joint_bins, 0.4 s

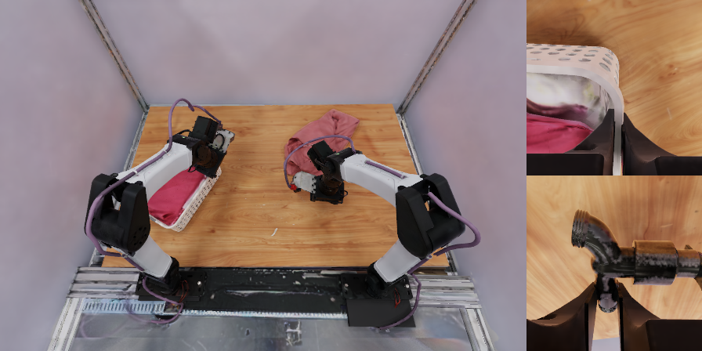R joints 27 96 62 -52 3 -56, 266 -206 58, 8 -1 -100, 99 -12 8, 19. L joints -18 95 67 -37 0 11, 346 204 94, 40 -12 -91, -45 -89 -8, 5. Camera -115 12 855, 51 2 -86, 2 -100 -2

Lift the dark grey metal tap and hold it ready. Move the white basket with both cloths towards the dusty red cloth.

120 123 151 119 124 152 0 114 118 118 129 125 122 0
